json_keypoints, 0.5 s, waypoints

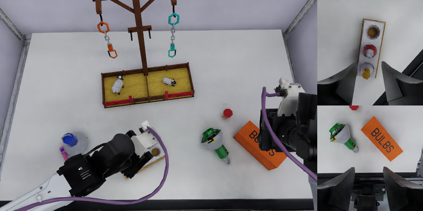R 234 -321 248, 48 0 -88, 1 -100 0, 53. L 208 46 125, 41 -51 -76, -78 -62 0, 46. Camera 68 -35 899, 37 2 -93, 0 -100 -2
{"right": {"points": [176.0, -321.5, 352.8, 233.7, -284.3, 247.7, 234.1, -357.7, 247.6]}, "left": {"points": [158.6, 106.7, 215.7, 181.8, 25.0, 124.8, 233.3, 66.1, 124.9]}}

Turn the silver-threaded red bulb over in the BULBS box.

{"right": {"points": [176.3, -321.3, 354.0, 234.8, -284.3, 249.3, 235.4, -357.9, 249.5]}, "left": {"points": [165.3, 101.2, 192.3, 188.5, 19.3, 101.7, 239.7, 60.3, 101.4]}}
